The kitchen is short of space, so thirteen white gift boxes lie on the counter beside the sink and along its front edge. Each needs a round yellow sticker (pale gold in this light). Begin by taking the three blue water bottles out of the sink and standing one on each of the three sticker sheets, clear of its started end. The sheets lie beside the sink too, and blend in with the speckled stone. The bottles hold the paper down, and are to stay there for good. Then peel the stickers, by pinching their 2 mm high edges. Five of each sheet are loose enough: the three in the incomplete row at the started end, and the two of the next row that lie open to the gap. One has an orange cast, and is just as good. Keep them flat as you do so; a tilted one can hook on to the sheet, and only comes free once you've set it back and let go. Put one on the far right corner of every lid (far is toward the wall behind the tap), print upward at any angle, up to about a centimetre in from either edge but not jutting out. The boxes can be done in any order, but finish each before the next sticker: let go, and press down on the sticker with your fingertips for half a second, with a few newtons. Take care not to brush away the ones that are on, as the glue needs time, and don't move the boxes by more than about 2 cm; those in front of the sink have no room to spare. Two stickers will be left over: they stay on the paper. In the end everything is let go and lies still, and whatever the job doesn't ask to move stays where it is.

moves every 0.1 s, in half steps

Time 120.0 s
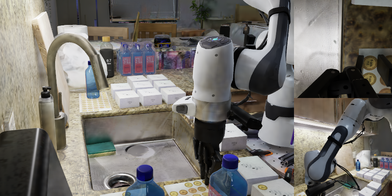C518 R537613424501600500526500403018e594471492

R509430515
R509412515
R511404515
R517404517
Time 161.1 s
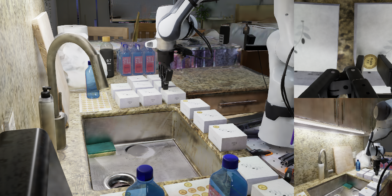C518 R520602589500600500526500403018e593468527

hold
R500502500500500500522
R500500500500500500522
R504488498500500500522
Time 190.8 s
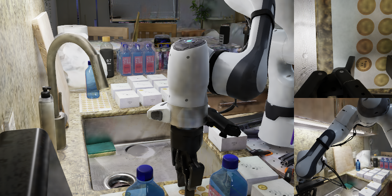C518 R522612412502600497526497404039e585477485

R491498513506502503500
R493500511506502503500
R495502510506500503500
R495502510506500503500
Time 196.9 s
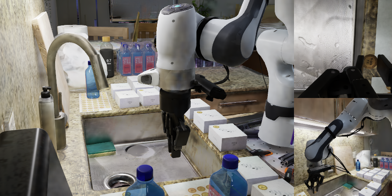C518 R515596431502600501526501403018e593470496

R458496672
R462496670
R464498666
R463498664
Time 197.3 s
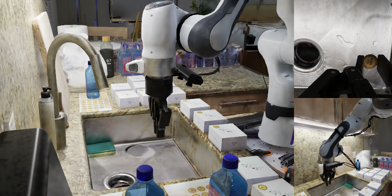C518 R507595457502600501525501403018e596467503

R461498662
R459498660
R457500660
R457500658
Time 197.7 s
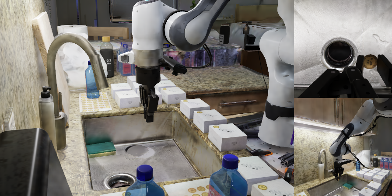C518 R500594483502600501525500403018e596466508

R455500658
R453500656
R449500655
R443500655
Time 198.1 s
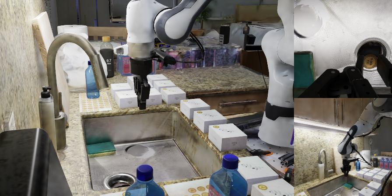C518 R494593507501600500525500403018e595466513

R437504656
R435508658
R433512660
R433514662
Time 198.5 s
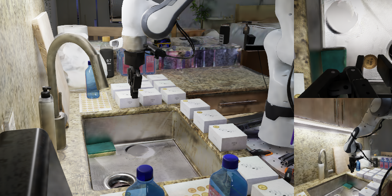C518 R487592532499600499525500403018e590468517

R431514662
R431514662
R429514662
R429516664
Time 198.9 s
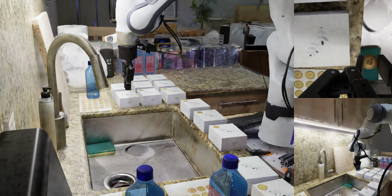C518 R480591556498600499525499403018e582472522

R434526650
R437536636
R451548592
R463556557
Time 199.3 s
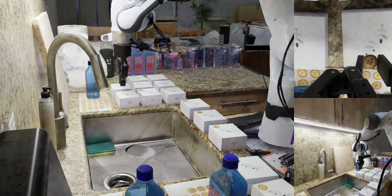C518 R474594575499600499525499403018e573479527

R474546526
R479532510
R482518505
R484510505
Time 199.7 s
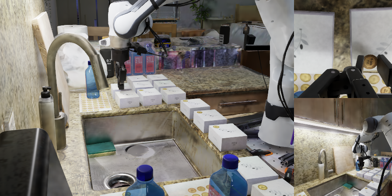C518 R472598576500600499525499403018e569482528

R488512505
R490518505
R492522503
R492522503
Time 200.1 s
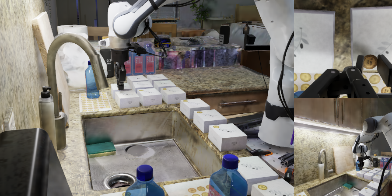C518 R472599576500600499526499403018e568482528

R492520503
R490518505
R490514505
R490512505
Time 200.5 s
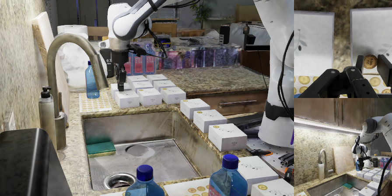C518 R472600576501600499526499403018e568483528

R490510505
R490510505
R490510505
R490510505
R492508503
R494506502
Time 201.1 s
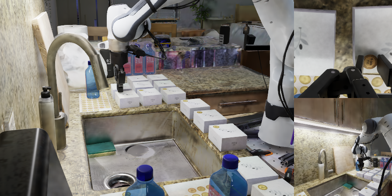C518 R471601577500600500526500403018e567484528

R496502500
hold
hold
hold
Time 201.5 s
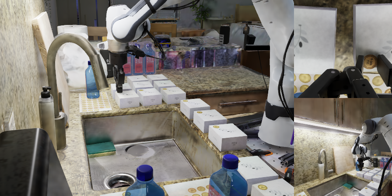C518 R470601577500600500526500403018e566484528

hold
R504498502
R504498502
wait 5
R502502498
R502504498
R502506498
R502506498
R502506500
R502506500
R502506500500500500522
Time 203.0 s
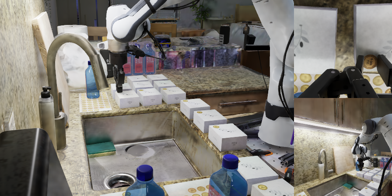C518 R470601577500600500526500403018e566484528

R502504500500500500522
R506492500500500500522
R508478497500500500513
R504474498
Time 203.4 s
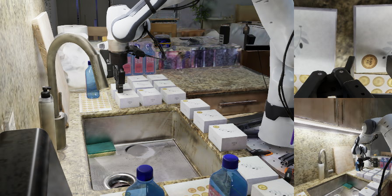C518 R470601577500600500526500403040e566484528

R502470498
R500474500500500500494
R498480500500500500494
R498490502500500498465
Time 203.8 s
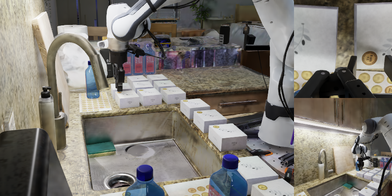C518 R470600577499600500526500403034e567483528

R496496502500500498470
R496500502500500498471
R496506502500500498480
R498512500500500498490
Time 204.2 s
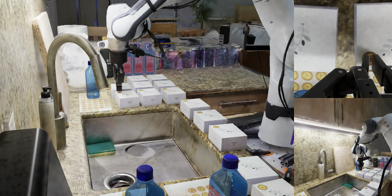C518 R470600577500600500526500403005e567484528

R500516500
R502516500
R500512500
R500510500
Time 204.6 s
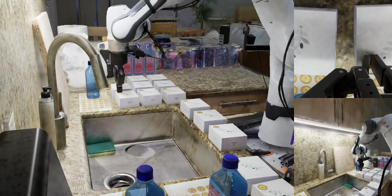C518 R470601577500600500526500403005e566484528

R500510500
R500510500
R500510500
R500510500
R500510500
R500510500
R500510500
R500510500
R500510500
R500510500
R500510500
R500510500
R500510500
R500510500
R500490496
R501468494
R483450467500502500514
R467434441500504500512
R449450416500506500525
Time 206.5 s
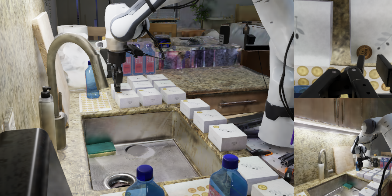C518 R467599573499600500526501403017e566484527

R442474400500508498515
R455524419500508496522
R467564447500508494513
R480574482500508494508
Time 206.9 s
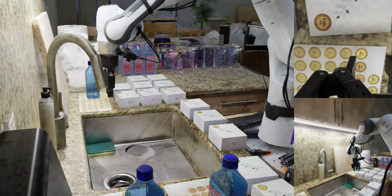C518 R462603560499600500524500403039e564486523

R482568503502506498500
R483538509
R483508507
R482488503
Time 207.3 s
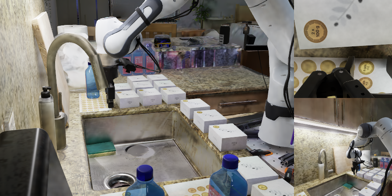C518 R462612560500600501523501403040e560490523

R484478501
R488486501
R498500498
R506508498
